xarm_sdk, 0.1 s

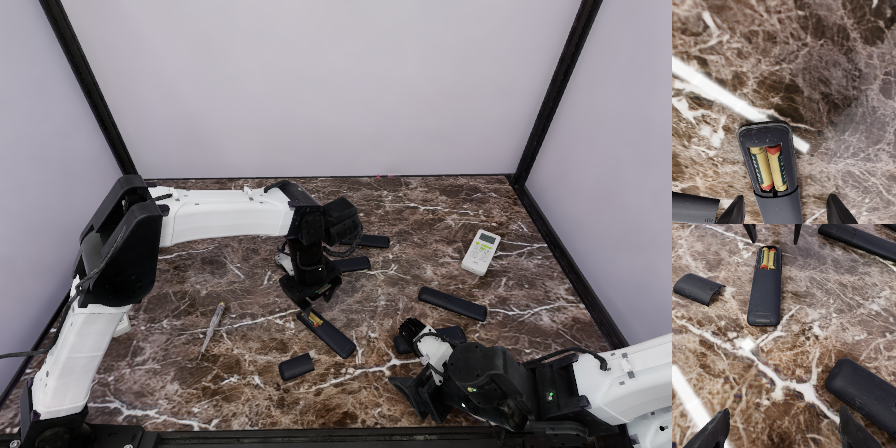R 129 -125 55, 54 62 -57, 75 -66 0, 64. L 257 40 48, -3 -7 -100, 68 -73 3, 49. Camera -174 -20 663, 73 3 -68, 4 -100 -1
right.set_servo_cartesian([129.0, -125.2, 55.2, 180.0, -55.1, 48.9])
right.set_gripper_position(573)
left.set_servo_cartesian([257.2, 39.5, 47.6, 178.2, 4.1, 42.8])
left.set_gripper_position(438)

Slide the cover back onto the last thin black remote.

right.set_servo_cartesian([129.1, -125.0, 55.5, 179.9, -55.1, 49.0])
right.set_gripper_position(585)
left.set_servo_cartesian([259.0, 27.4, 75.7, 165.4, 0.4, 24.5])
left.set_gripper_position(582)
